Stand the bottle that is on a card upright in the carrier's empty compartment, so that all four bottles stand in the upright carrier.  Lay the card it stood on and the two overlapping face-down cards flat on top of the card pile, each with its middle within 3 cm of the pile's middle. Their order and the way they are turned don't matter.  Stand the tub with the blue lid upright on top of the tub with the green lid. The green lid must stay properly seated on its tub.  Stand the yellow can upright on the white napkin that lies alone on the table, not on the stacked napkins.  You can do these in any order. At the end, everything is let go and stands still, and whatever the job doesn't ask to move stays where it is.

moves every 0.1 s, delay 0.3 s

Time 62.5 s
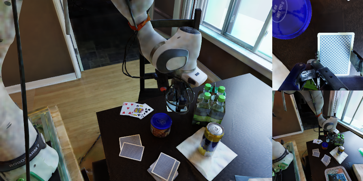C540 R544642386500600500501500600059e466497352

R482478463501501500490
R485481462
R486483458502500498490
R489483466502499498490
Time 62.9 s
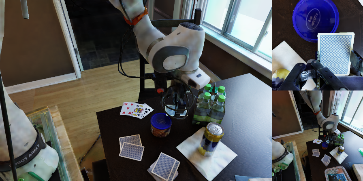C540 R539636373498600499506502600059e461490345

R488484464503499498490
R488484463503499498490
R487486459503499498490
R490485468503499498490
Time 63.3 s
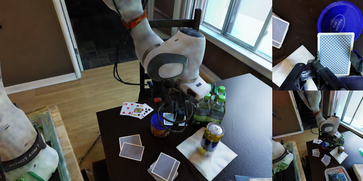C540 R536637361498600498508502600059e460487341

R489487468503500498490
R488489467503500498490
R486491463503500498490
R489490471503500498490
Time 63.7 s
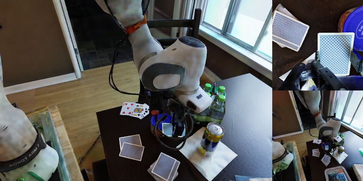C540 R533638349498600497509503600059e459486337

R488494471504501498490
R486497472504501498490
R484501468504501498490
R487499476503501498490
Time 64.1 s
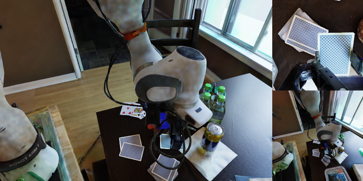C540 R530640338498600497510503599059e459485334

R488505480503501497490
R490509486503501497490
R490513488503501497490
R492514489503501498490
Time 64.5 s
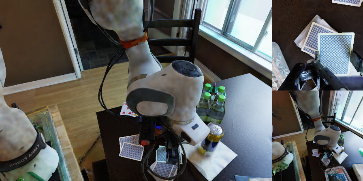C540 R525643327498600497512503599059e461485331

R496508493502501498490
R500506497502500498490
R503504501502499498490
R504504503503499498490
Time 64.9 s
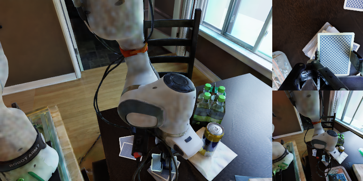C540 R521649323498600498514502599059e464487329

R505504502503499498490
R506503502503500497490
R507502501502500497490
R508501502502500497490
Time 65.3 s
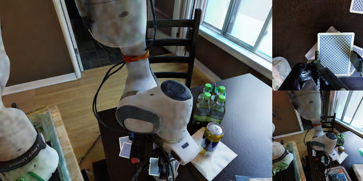C540 R519652322497600498514502599059e467489329

R508500504502499498490
R509498504502499498490
R510497504502499498490
R511495504502500497490
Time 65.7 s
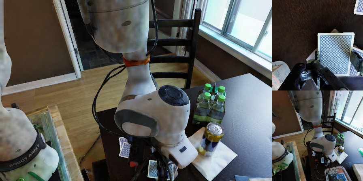C540 R518655321498600498514502599059e469491328

R511494504503500497490
R510494504503500498490
R510494504502500498490
R509494503
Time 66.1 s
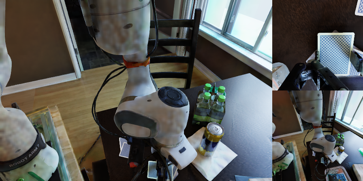C540 R518656321498600498514502599059e470491328

R506495503
R502496503
R500497501
R499497500
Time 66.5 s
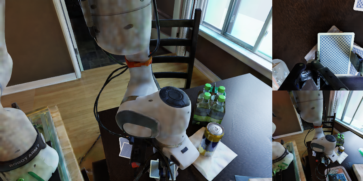C540 R520655321499600499514501599059e470492327

R499497500
R499497500
R499497500
R498498500
R497498500
R497499500
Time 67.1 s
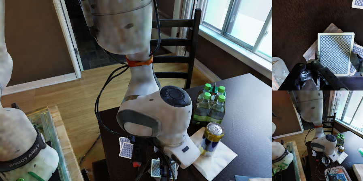C540 R521655322500600500514500599059e470491327

R496499500
R496500500
R497500500
R498500500
hold
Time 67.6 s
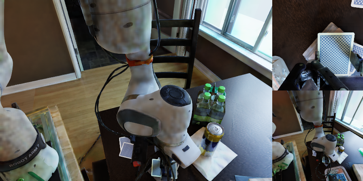C540 R521655322500600500514500599059e469491327

hold
hold
R500500500500500500514
R500500500500500500512
R500500500500500500511
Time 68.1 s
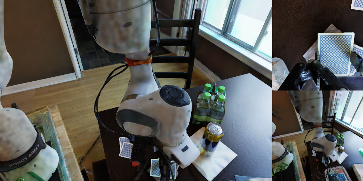C540 R521655322500600500514500599059e469491327

hold
hold
hold
hold
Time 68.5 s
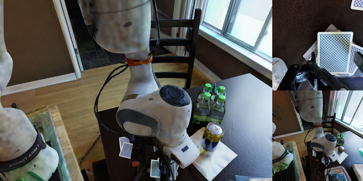C540 R521655322500600500514500599071e469491327

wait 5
R498490501
R497481502
R487470509500501500500
R477462517500503500500
R466465526500505500500
R460471530501506499500
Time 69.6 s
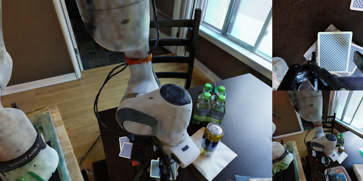C540 R520652322499600500514500599070e465488328

R459479529500505499500
R459489527500505499500
R461497525499506499500
R465502524499506498500
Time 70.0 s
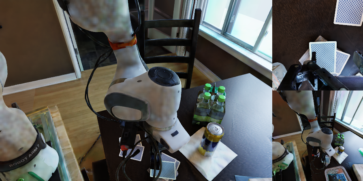C540 R510643330499600501518499598070e455482329

R472509521499506498500
R479514518500506497500
R485516514500506497500
R490517510499505498500
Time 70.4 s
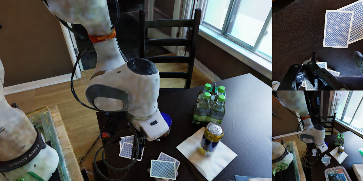C540 R500643336497600501521499598070e449479330

R495517504499504498500
R500517502499503499500
R502517501
R503517500
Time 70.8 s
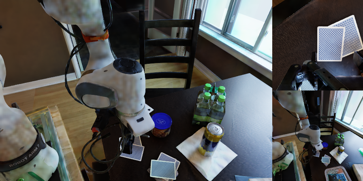C540 R493646342498600502525498597070e450480332

R505517501
R505518502
R506518503
R507515503
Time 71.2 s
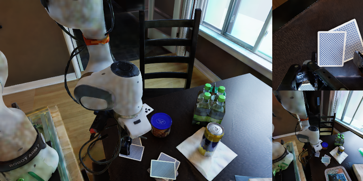C540 R491648342498600502527498596070e454481332

R509512503
R509510503
R510508503
R509508503
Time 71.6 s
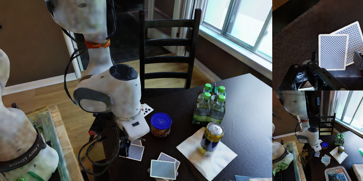C540 R490650341498600502527499596070e456483332

R509508503
R507508502
R505507501
R503504500
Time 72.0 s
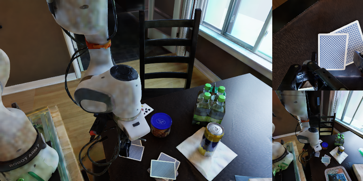C540 R491651342499600502527499596070e458484333

R501501500
hold
R500498500
R500497500
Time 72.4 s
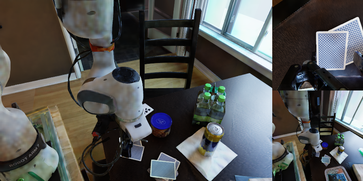C540 R493653342499600502527499596070e460485333

R499497500
R499497500
R499497500
R499497500
R499497500
R499497500
R499503499
R499507498
R499511497
R498513496
R498515496
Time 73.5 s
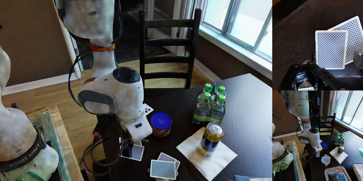C540 R493653343499600502527498596070e461486333

R498517497
R499517499
R500517500
R501516501
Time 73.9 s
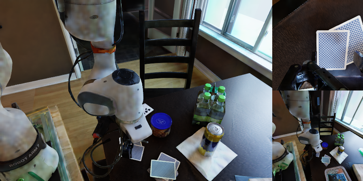C540 R493654342500600502527498596070e462487332

R502514501
R502512501
R502510501
R502509501
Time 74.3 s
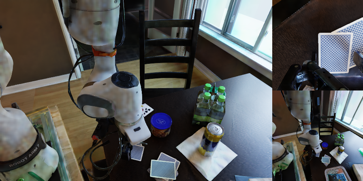C540 R492656341500600502528499596070e465488332

R502509501
R502508501
R501506501
R501504501
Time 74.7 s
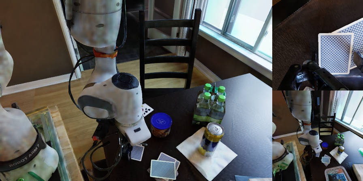C540 R492657341500600502528499596070e466489332

R500501500500499499483
R500499500500499499483
R499499500500500500485
R498502501500500501494
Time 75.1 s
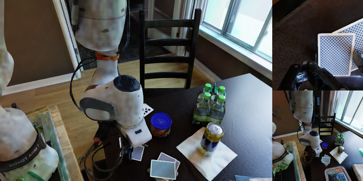C540 R493659341499600502527499596069e468491332

R498501500500500501494
R498501500500500501494
R498501500
R498501500
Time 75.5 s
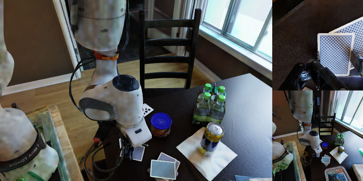C540 R493658341500600502526498596060e467490332

R498501500
R498501500
R498501500
R498501500
R498501500
R498501500
R498501500
R498501500
R498501500
R498501500
R498501500
R498501500
R498501500
R498501500
R498501500
R499492499
R501482498
R511470492500497501490
R520457485500494500490
R531454481500492498490
R537454480501492498490
R534461482501493498490
R535472481501492499490
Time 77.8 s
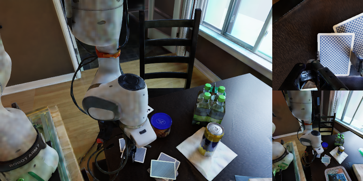C540 R496655338498600500524500597060e464488332

R536481481501492499490
R536487482501492499490
R533497483501492499490
R529505485500492499490
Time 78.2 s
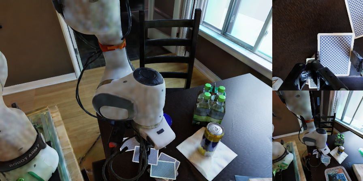C540 R507647330499600500517500599060e457483330

R524511487500493500490
R520513491500494500490
R516513497501496500490
R513510500
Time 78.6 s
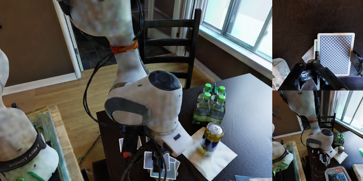C540 R516647323500600499509501600060e460485328

R511508502
R510506503
R509505503
R509502503
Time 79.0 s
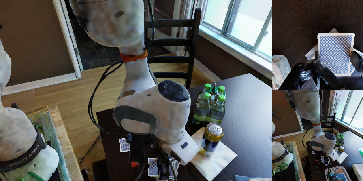C540 R518651321498600499506501600060e466488327

R509500503501500497490
R508500503501500497490
R508498504501500497490
R508497504501500497490
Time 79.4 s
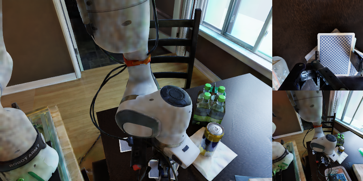C540 R519655321497600499505501600060e469490327

R508496504501500497490
R507495503501500497490
R507495503501500497490
R507495503501501497490
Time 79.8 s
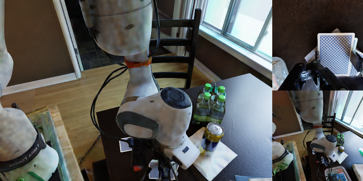C540 R519656321497600499505501600060e470491327

R506495503
R504496502
R502496502
R500497501
R499497500
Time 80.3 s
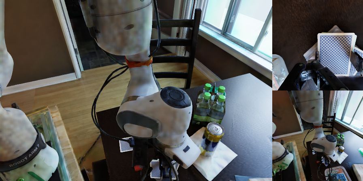C540 R521655322499600500505500600060e470491327

R499497500
R499497500
R499497500
R499497500
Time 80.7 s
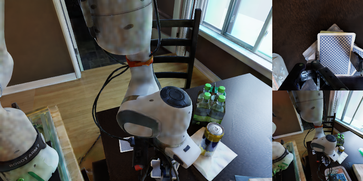C540 R521655322500600500506500600060e470491327

R499498500
R498499500
R497499500
R497500500
R497500500
R497500500
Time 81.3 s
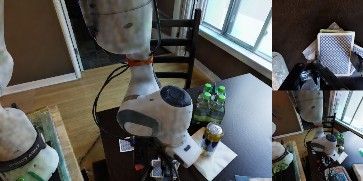C540 R521655322500600500506500600060e469491327

R498499500
hold
hold
hold
hold
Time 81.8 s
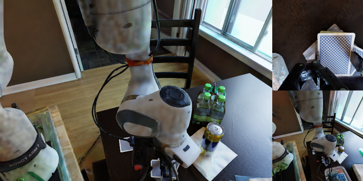C540 R521655322500600500506500600060e469491327

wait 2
R500501500500500500514
R500501500500500500511
R500501500500500500511
hold
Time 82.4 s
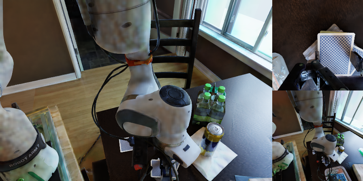C540 R521654322500600500506500600060e469491326

hold
hold
hold
hold
